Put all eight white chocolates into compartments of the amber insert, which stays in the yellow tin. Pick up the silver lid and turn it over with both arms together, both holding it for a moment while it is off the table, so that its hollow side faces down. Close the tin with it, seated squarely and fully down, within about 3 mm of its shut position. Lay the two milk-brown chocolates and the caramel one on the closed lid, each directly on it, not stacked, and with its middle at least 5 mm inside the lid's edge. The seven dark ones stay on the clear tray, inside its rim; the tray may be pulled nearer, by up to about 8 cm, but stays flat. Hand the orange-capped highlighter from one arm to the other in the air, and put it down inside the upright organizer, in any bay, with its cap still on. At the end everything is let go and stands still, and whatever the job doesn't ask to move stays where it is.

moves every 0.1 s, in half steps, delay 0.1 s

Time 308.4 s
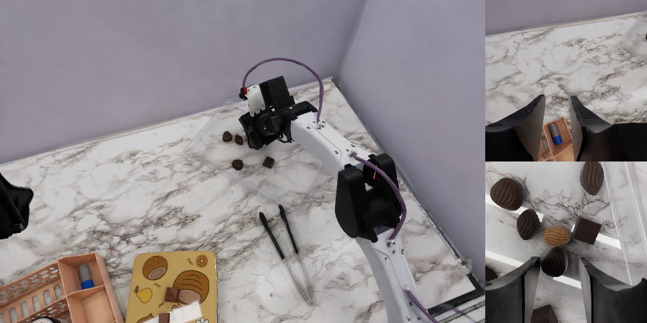C558 R512684390457577547577504564043 L416606310486543589599500515030

R482498509507500504500
R482500509507500504500
R485504508505500504500
R485506508505500504500
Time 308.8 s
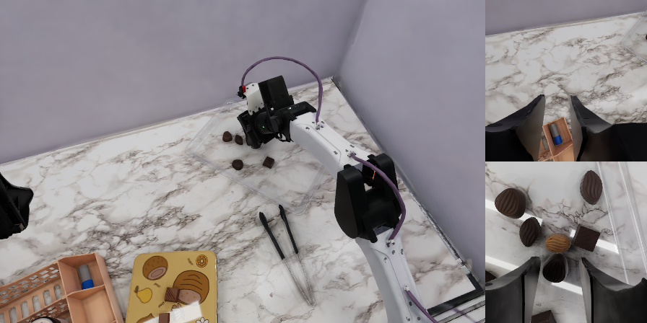C558 R511683392456575549577503564043 L416606310486543589599500515030

R485508508506500502500
R483504507507500504500
R482502509507500504500
R482500509507500504500
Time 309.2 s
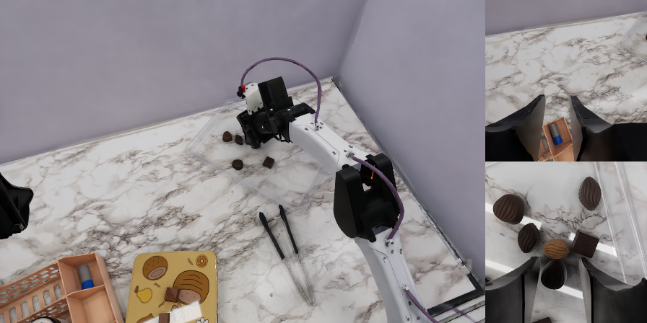C558 R510684393455573551576503564043 L416606310486543589599500515030

R484506505505500504500
R484508505505500504500
R482506504505500504500
R485508501
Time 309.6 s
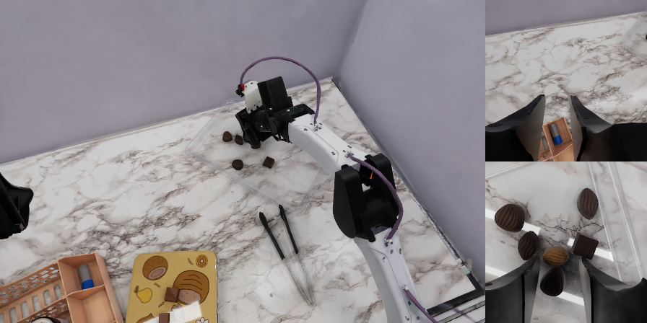C558 R509683395454571553576502565043 L416606310486543589599500515030

R488508498
R489510496
R491512495
R491512495
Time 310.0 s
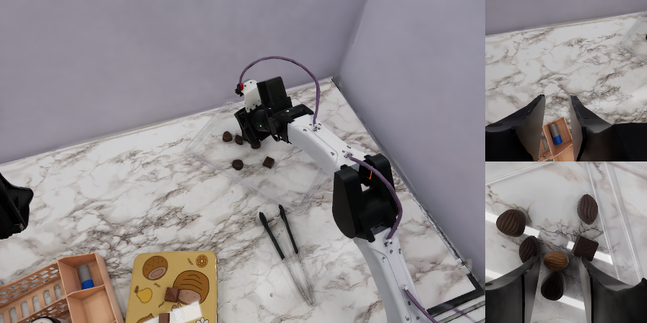C558 R508683396453570554576501565043 L416606310486543589599500515030

R494512494
R496512494
R499510496
R503504499
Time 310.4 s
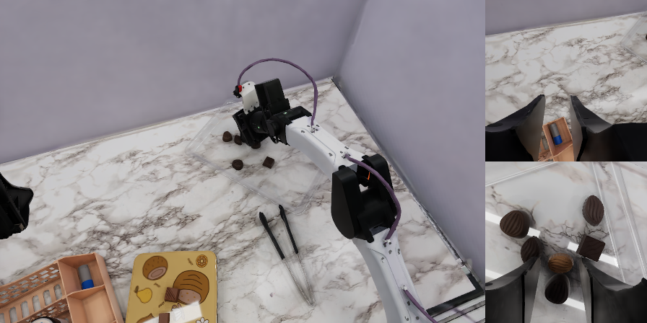C558 R507684395452569554576502565043 L416606310486543589599500515030

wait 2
R502496501
R502496501
R502496501
R502496501
R501496503
R501496503
R501494503
R501496503
R501496503
R501496503
R502496501
R502496501
R501496503
R502496501
R502496501502500501471
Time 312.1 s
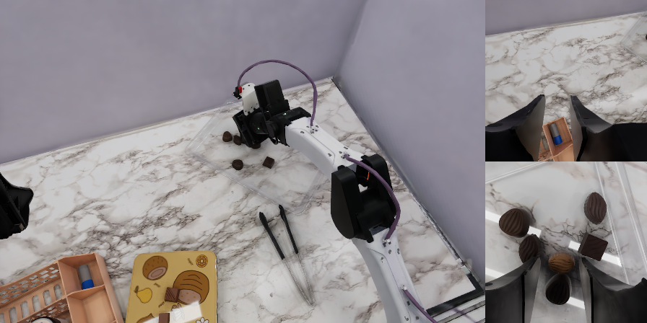C558 R507685395453570553576502565043 L416606310486543589599500515030

R501496503502500501471
R500496500500500500478
R500496500500500500487
R500496500500500500487
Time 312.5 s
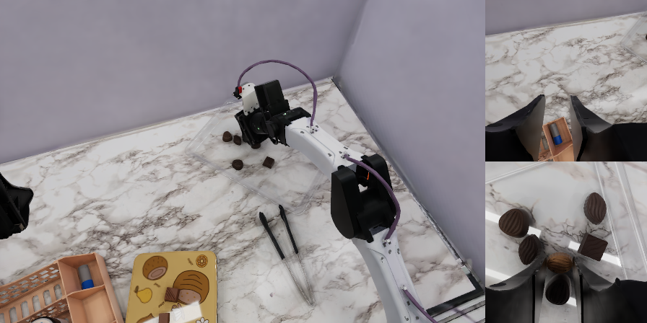C558 R507685395453570554576502565028 L416606310486543589599500515030

R500496500500500500487
hold
R500496500
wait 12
R503470499502500501490
R503442497506500502490
R502414488508500503490
R498386480509498503490
R483382463511494506490
R467400442511490506490
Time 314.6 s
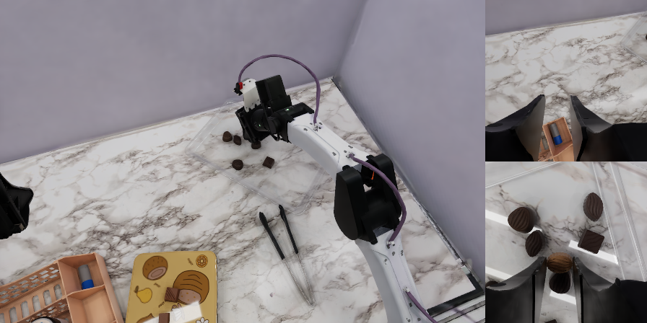C558 R507677393452569554576502565028 L416606310486543589599500515030

R459434427507488504490
R448464417504484501490
R444474420505484504490
R448470422507484504490
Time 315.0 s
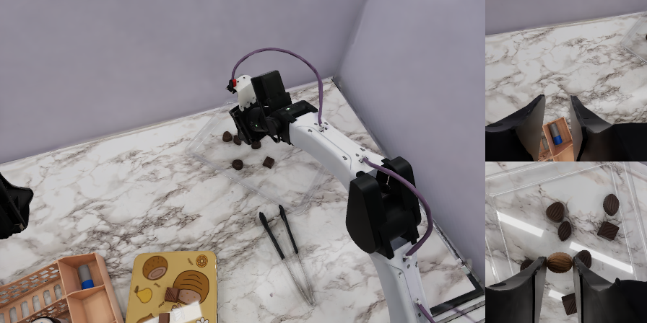C558 R504668384450569552573501568028 L416606310486543589599500515030

R463466447509490505490
R462454449512490508490
R461452445514488509490
R461458426510486508490
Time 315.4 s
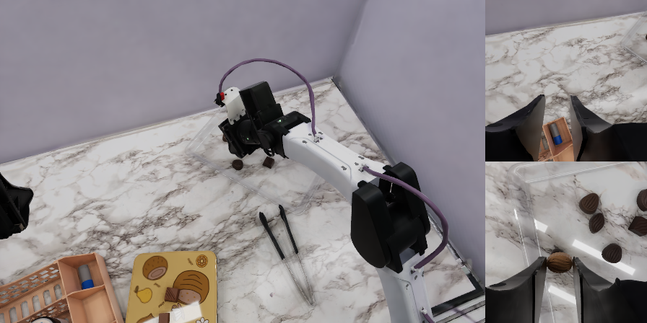C558 R497667372446570548568502574028 L416606310486543589599500515030

R465462442510488508490
R461460441510488508490
R464464437510488508490
R465470423508486507490
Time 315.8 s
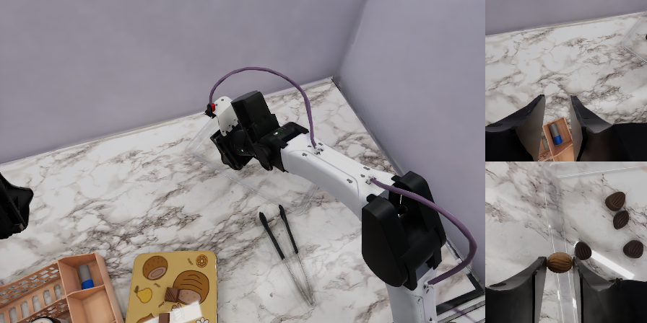C558 R493664363443569545563501577028 L416606310486543589599500515030

R468472437508488507490
R464468437508486507490
R467470436508486509490
R467476423506484506490
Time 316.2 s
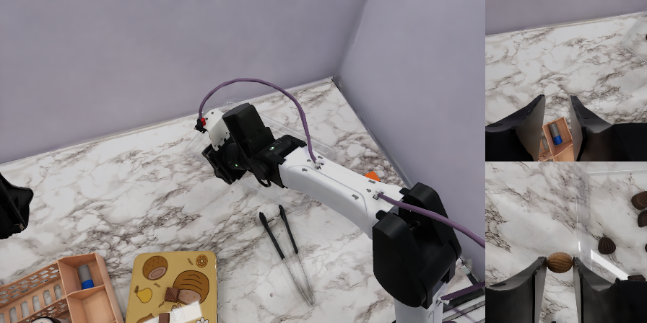C558 R488661351440568541557501582028 L416606310486543589599500515030

R471480435506488506490
R465478434506486508490
R466480432508486509490
R466486419506484506490
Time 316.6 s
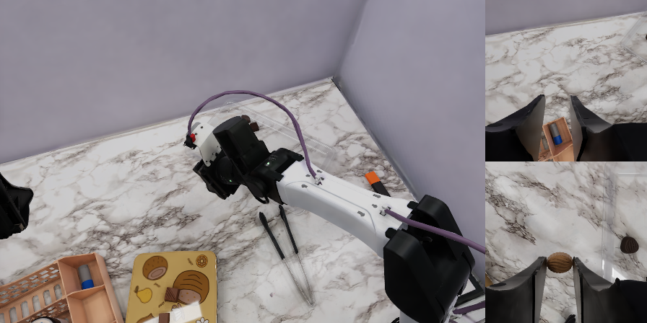C558 R484659340437568537551501586028 L416606310486543589599500515030

R470486433506486506490
R465484434506484508490
R467486434506484508490
R465492421504482508490
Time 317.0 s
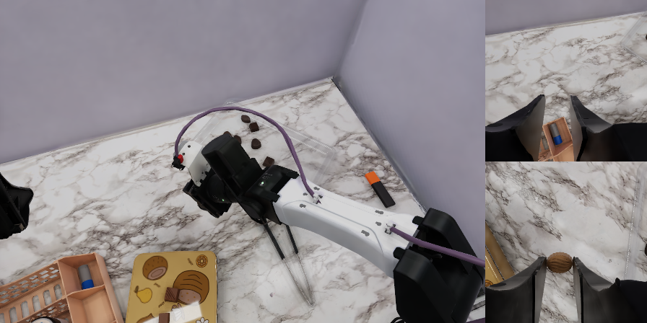C558 R480659329434568532544501590028 L416606310486543589599500515030

R470492433504486508490
R469492429504484508490
R471492429504484508490
R468496420504482508490
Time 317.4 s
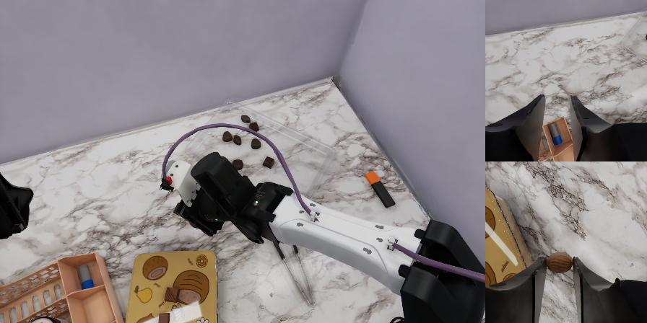C558 R476659318431568526536501593028 L416606310486543589599500515030

R472494434504484508490
R473494430504484508490
R475496429504484508490
R476496420504482508490
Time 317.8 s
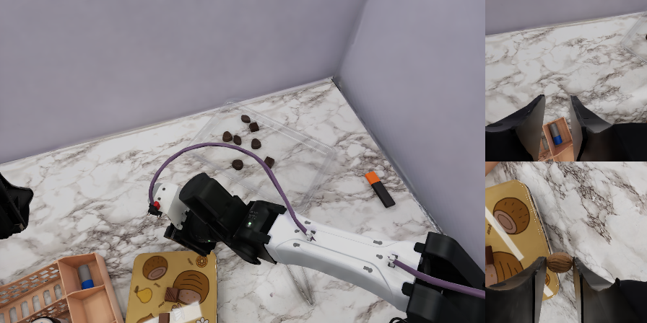C558 R472660307429568519527501596028 L416606310486543589599500515030

R478496434504484508490
R482506447502488507490
R487516464501492504490
R491524465499492502490
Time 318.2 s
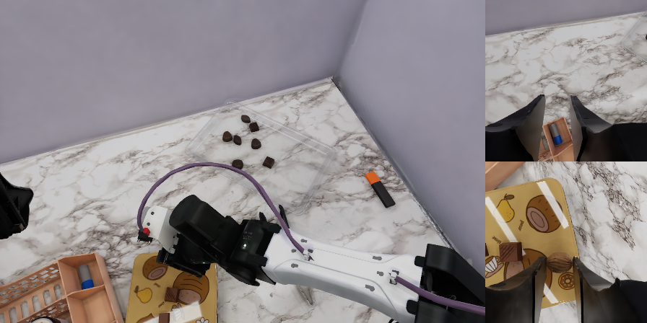C558 R469661297428568514519501598028 L416606310486543589599500515030

R491520472499494502490
R492526480
R495532490500498500490
R497538495
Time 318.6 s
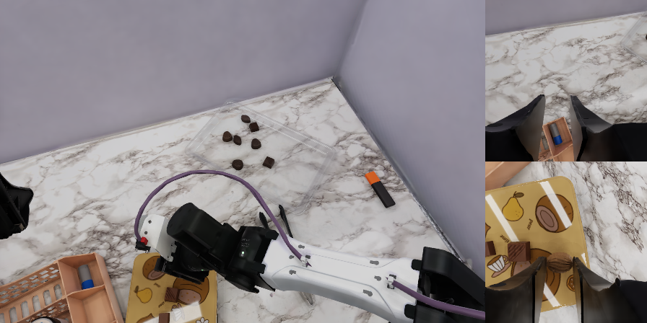C558 R469662294427568512517501599028 L416606310486543589599500515030

R496540494499500497490
R496546494497500495490
R497546495497500495490
R496550492496498494490
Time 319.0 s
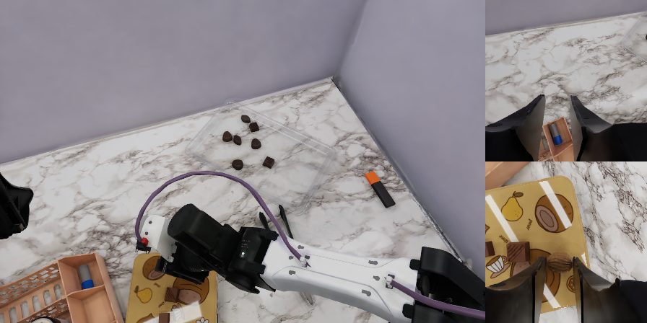C558 R469662294427568512517501599028 L416606310486543589599500515030

R496550492496498494490
R496544492
R496540494
R496534494
